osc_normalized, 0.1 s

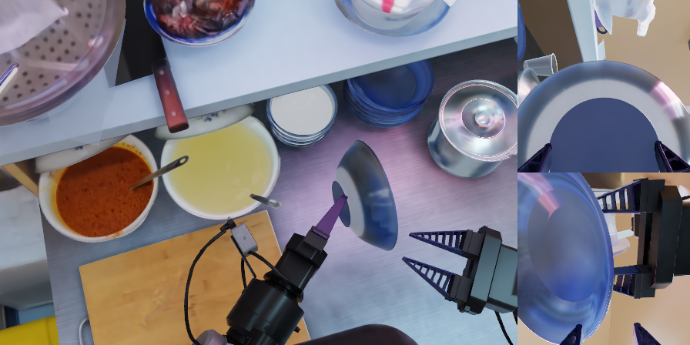R 250 -228 315, 59 80 -6, -81 59 -7, 35. L 343 -150 292, 69 -73 2, -5 -1 100, 69. Camera 124 31 1084, 36 -10 -93, -26 -96 0

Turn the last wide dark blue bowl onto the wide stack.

[0.012, 0.019, 0.001, 0.044, -0.010, 0.003, 0.31, 0.003, -0.003, 0.014, 0.000, 0.000, 0.000, 0.16]
